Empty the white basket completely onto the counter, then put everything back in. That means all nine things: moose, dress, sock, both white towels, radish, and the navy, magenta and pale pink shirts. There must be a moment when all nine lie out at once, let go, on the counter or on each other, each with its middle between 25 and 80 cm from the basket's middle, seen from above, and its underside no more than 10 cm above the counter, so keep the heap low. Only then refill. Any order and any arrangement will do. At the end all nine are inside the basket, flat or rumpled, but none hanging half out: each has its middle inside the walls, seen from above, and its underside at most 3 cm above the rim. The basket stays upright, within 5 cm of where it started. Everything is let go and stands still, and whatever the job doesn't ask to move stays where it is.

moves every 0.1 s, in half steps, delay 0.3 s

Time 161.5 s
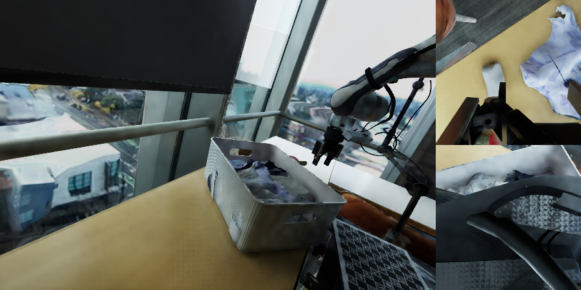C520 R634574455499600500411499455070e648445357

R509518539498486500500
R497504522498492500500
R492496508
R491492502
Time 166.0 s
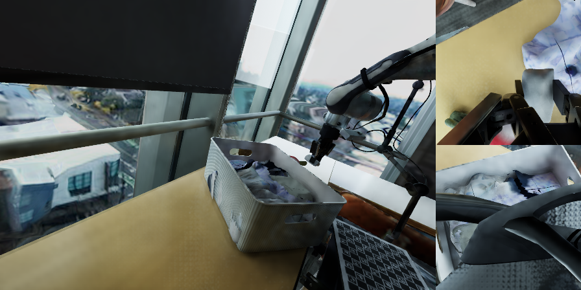C520 R628570458496600502415498447038e648445357

R420430324496528493490
R419450321498528493490
R416476323498528493490
R416492325500528494490
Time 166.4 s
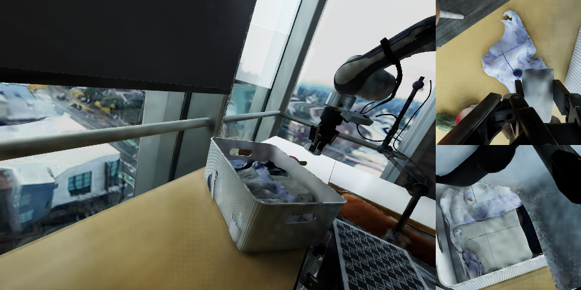C520 R612554440497600501410498457038e647432341

R416502333501528496490
R414508339501526496490
R415508343501526496490
R414508347503528495490
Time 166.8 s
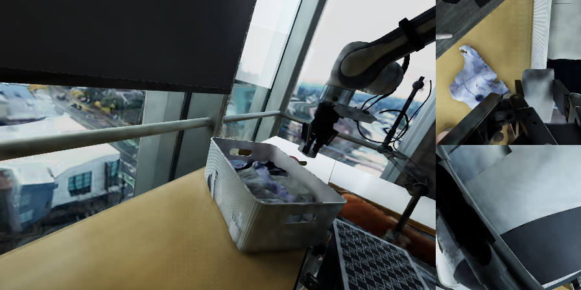C520 R595552416498600499406498467038e647427329

R415506351503528495490
R416506356505526495490
R429514371505524497490
R440522386505524497490
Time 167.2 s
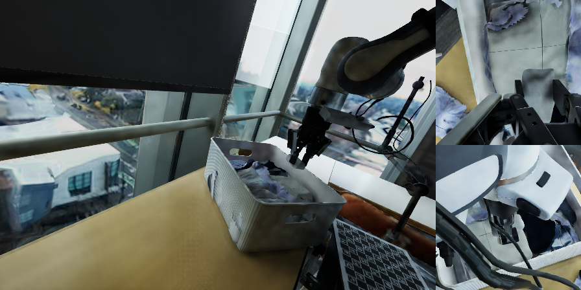C520 R577556394498600498403498477038e645425323

R464542419503520495490
R482560448503514495490
R499566477503510495490
R508566492503508495490
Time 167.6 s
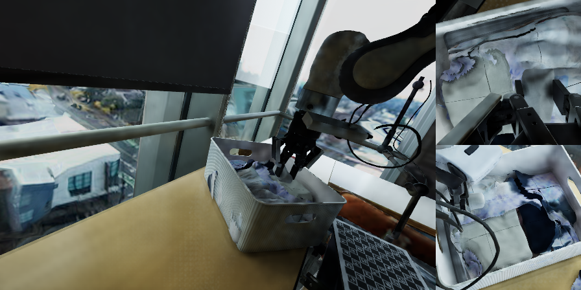C520 R563559374497600499401497487038e642425319

R513544499503506495533
R512520501503506495533
R512502501503506495533
R512492503503506497525
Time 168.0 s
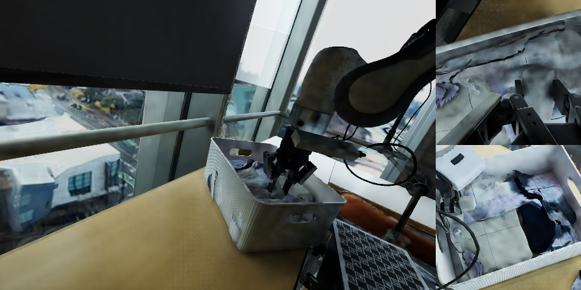C520 R560569369498600499401498489038e637427322

R512490503503504497516
R512490503503504497507
R514490501503504495500
R513490499
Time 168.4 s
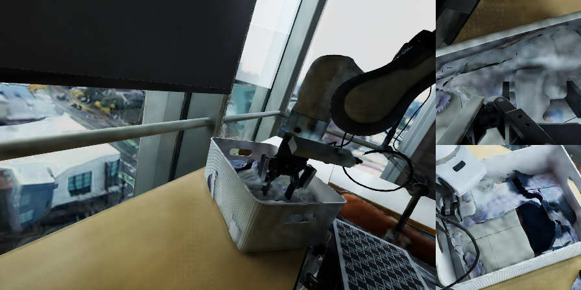C520 R560571369498600499401498490067e635429323

R511492497
R510494494
R506496493
R504498493
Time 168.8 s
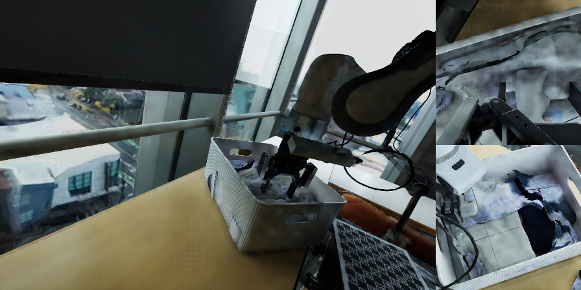C520 R561571370499600500400499492071e635428323

R501500494
hold
hold
hold
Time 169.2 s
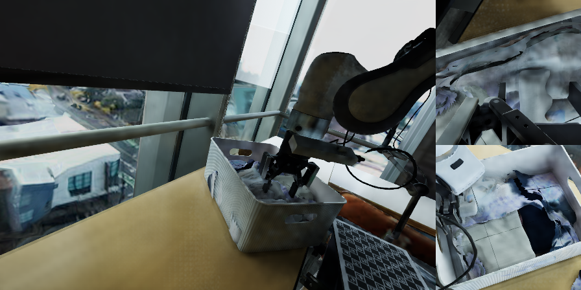C520 R561570369500600500400500492071e636428322

hold
R501462504
R502426507
R514404534
R526396562500502502500
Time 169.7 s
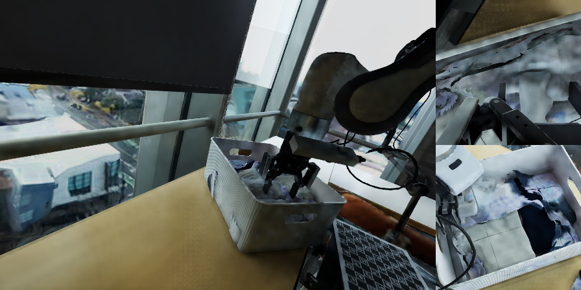C520 R562570369500600500400500492071e637427321

R544418604
R561444635497502503500
R571472656
R571490664495500503500
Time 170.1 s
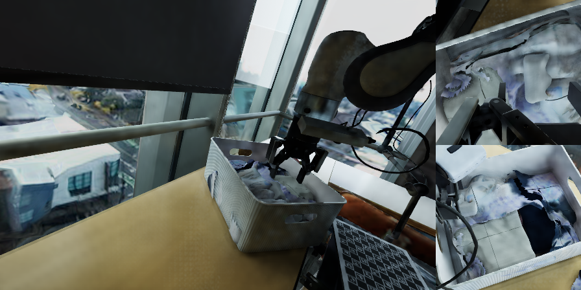C520 R564558373501600501400501494071e642425318

R566502667495500503517
R559510669495500503517
R555516670496500501515
R554520674496498501505
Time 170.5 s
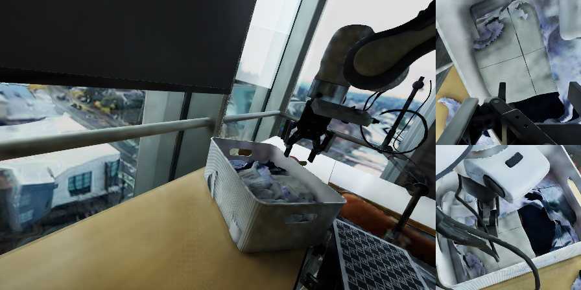C520 R578551395500600503400501497072e647424320

R553522676493498502500
R553524678493498502500
R554532680495498503500
R554540682495498503500
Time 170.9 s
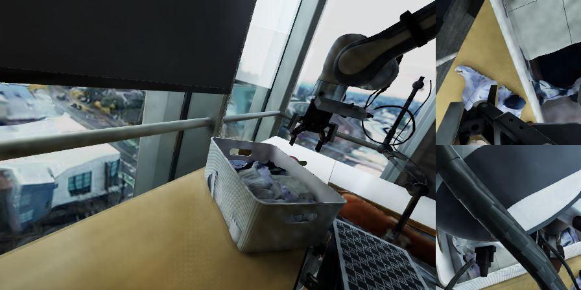C520 R590550419501600503400501500088e645427329

R552554680495498503500
R552566682495498505500
R550584679495498505500
R550596679497498505500
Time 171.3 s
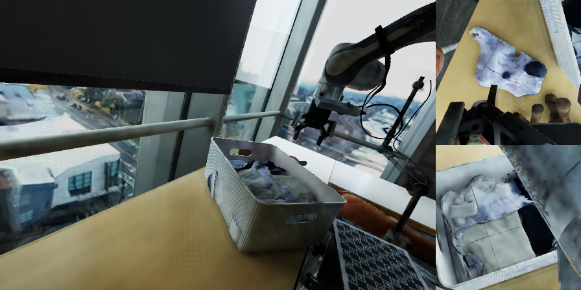C520 R602551442502600502400502502088e643435342

R548608673497498505500
R545614668497498505500
R535608649497498505500
R526600634498496508500
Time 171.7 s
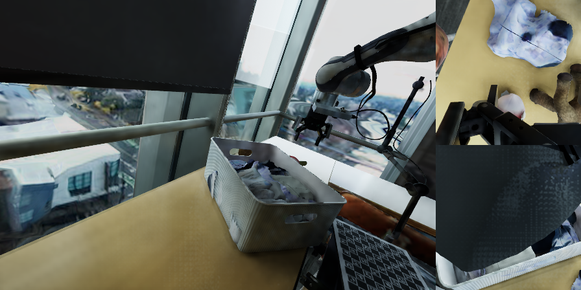C520 R613558465502600502400502505088e642448357

R513584606500496508500
R503568585504494509500
R494548558502494509500
R487534536501494511500
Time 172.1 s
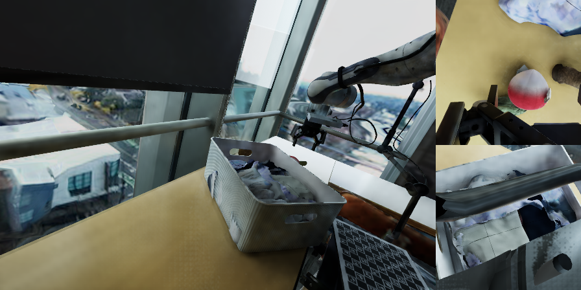C520 R622570484504600501400504508088e643467371

R486524521500494510500
R486522513498494510500
R489522510498494510500
R492524508498494510500
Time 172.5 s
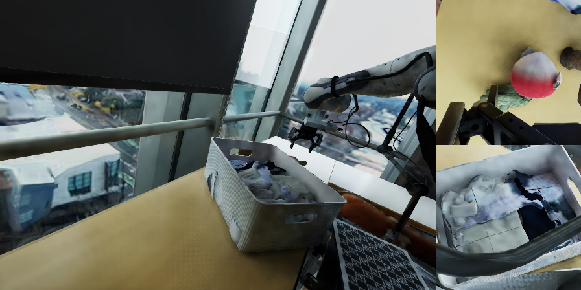C520 R624575491504600503400504508088e644478376

R494524509500496508500
R496516509500496506500
R496506507
R494498507
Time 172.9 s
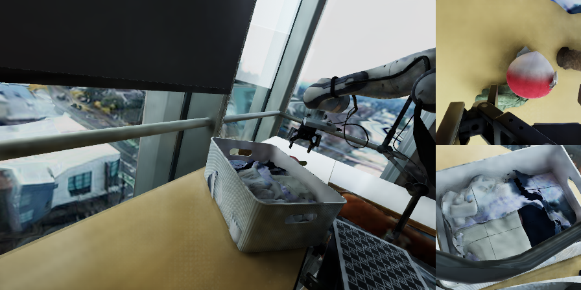C520 R623576491501600502400501506088e644481376

R495494503
R496494499
hold
hold
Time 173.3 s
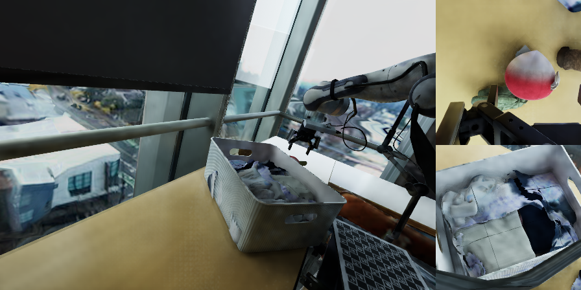C520 R622578492499600502400499505088e645483377

hold
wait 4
R503500497
R503498497
R501496496
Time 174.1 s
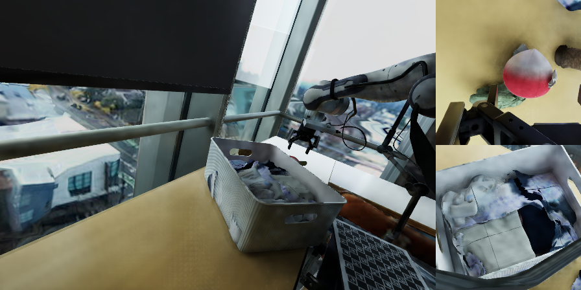C520 R622578493499600502400499505088e645483377

R501496496
R502496499
hold
hold
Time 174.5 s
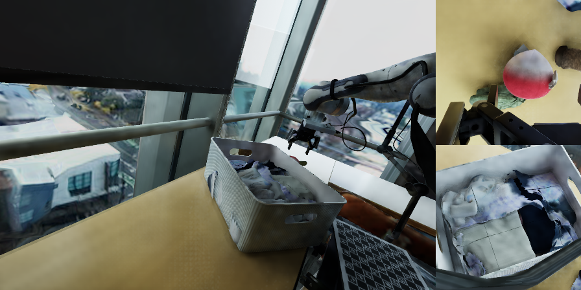C520 R622578493499600502400499505088e645483377

hold
hold
hold
hold
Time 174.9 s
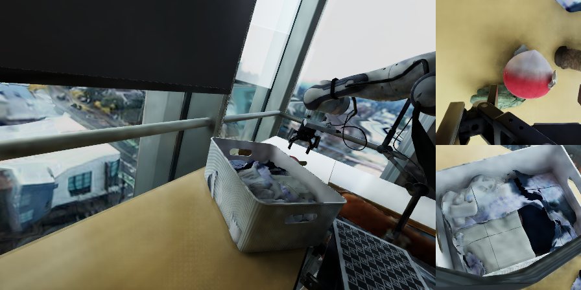C520 R622577492499600502400499505088e645482377

hold
R500536508504512501500
R502568517508522502500
R500602516508524502500
R499626514508520502500
R497618512508514502500
R495600511508508502500
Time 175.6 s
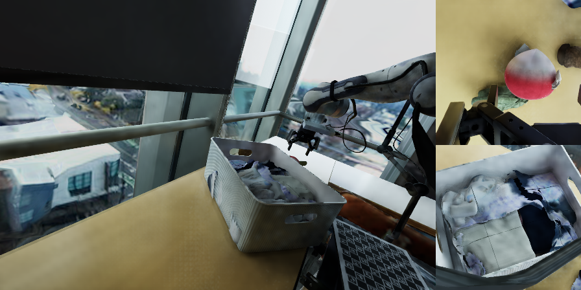C520 R623581493499600504400499509088e645483377

R493564513507506504500
R493534513505506503500
R493516513503506503500
R491510510501506502500
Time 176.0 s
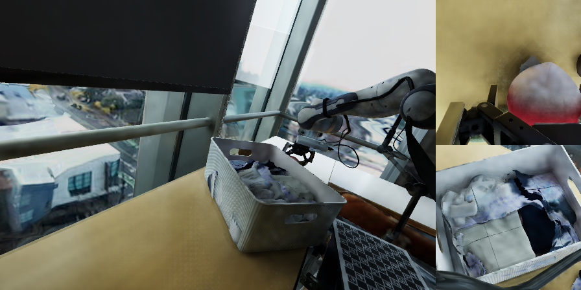C520 R623597493499600507401498514088e644491378

R491510510501506502460
R491510510501504502460
R493510511501504502460
R493510511501504502460
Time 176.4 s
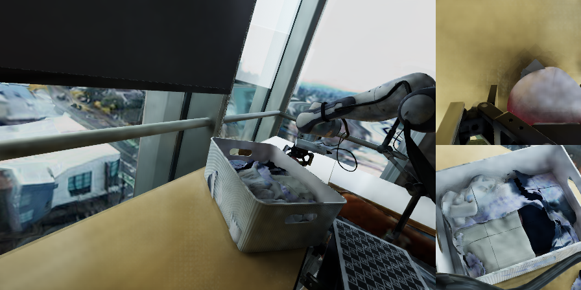C520 R623600493499600508401498514087e644492379

R493510511501504502460
R493512511501504502460
R494510509501504502460
R496510507501504502460
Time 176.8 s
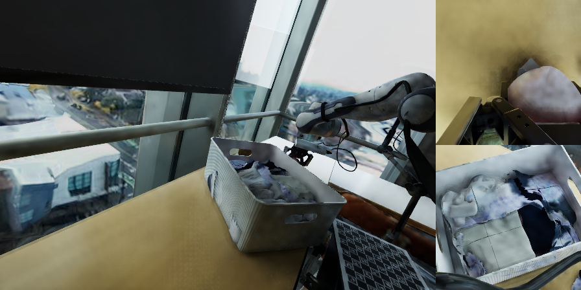C520 R623600493499600508401498514066e644493379

R499508506
R500508502
R500508500
R503508497
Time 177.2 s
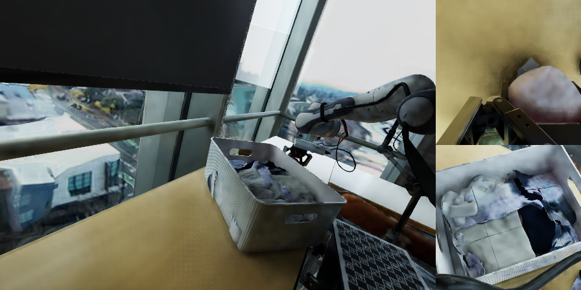C520 R622600495498600509401497516066e644494379

R503508497
R503508495
R503508495
R501480494
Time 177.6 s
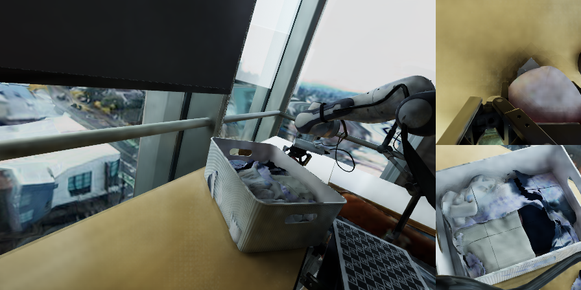C520 R622600495498600510401496516066e644494379

R501452496
R494400490
R490350483
R482308467492502498490
R477286445490504498490
R468288422488506497490
R462300406488506497490
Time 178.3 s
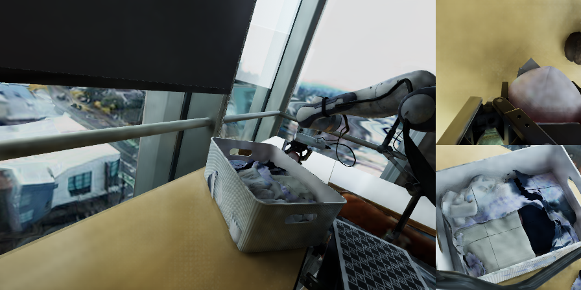C520 R620591498497599512401495516066e644490378

R446328379489506495490
R434354360489504493490
R417394337489504493490
R408426323489504493490
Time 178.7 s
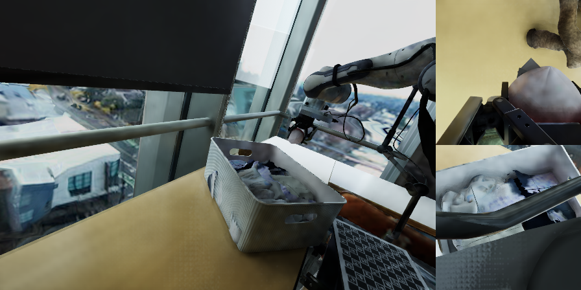C520 R612561494496599510402494519066e641472373

R404458313489504493490
R405478311492504492490
R406486316494504492490
R404490322497504495490
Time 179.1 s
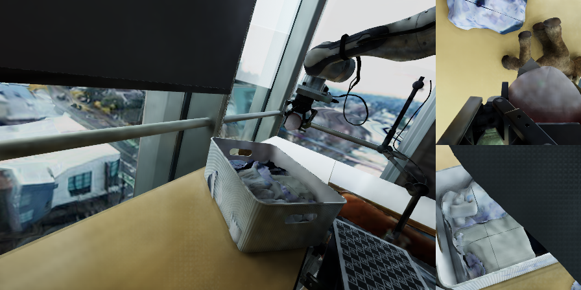C520 R595545478496600507403494522065e636456362

R404490324497504495490
R403490325
R406508332499504496490
R408526339
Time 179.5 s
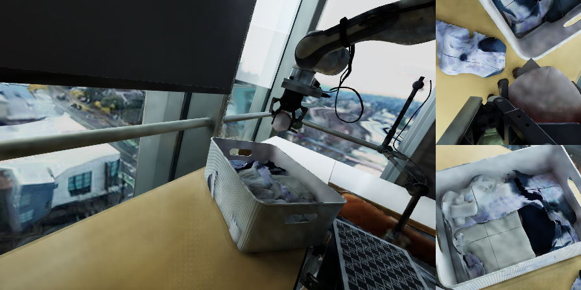C520 R575544455498600503403497525065e631447351

R431572363499504496490
R451608389
R484634430499502496490
R505646462
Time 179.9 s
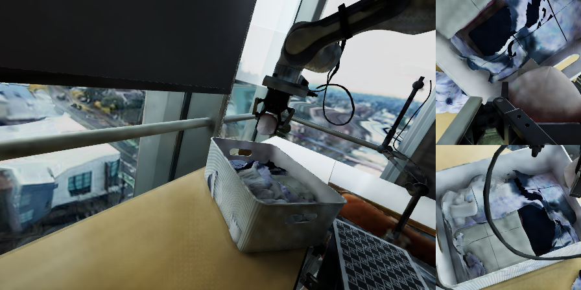C520 R556548433498600501404498528065e626443343

R516634483
R515616489
R511584488
R507560487
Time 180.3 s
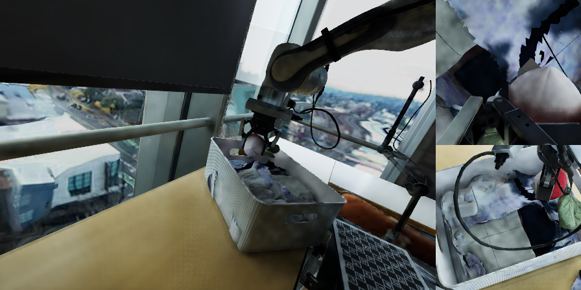C520 R550568422500600501405500530065e620448342

R503528488499500504522
R501506488497500503522
R501498486497500503522
R501500486497498503515
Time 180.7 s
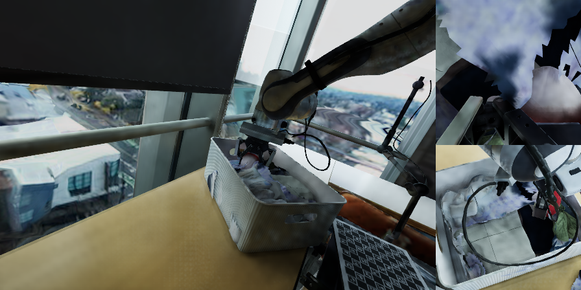C520 R552583423501600502405501530065e616454346

R501496486497498503506
R499494485
R503494488
R505492489
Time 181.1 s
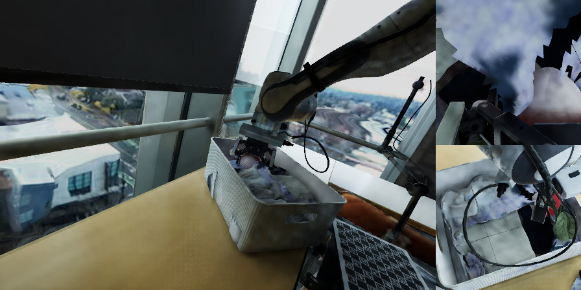C520 R552584423501600501405501531088e616455346

R506492491
R508492492
R508492492
R505494495
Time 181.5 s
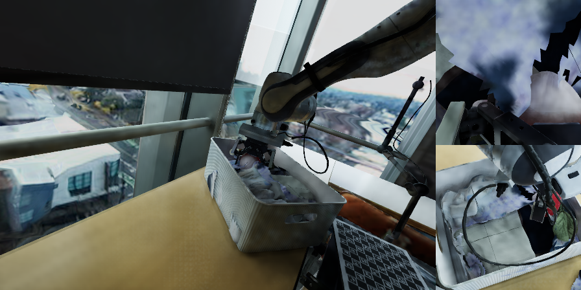C520 R551585422500600500405500531087e617455347

R505496497
hold
hold
hold
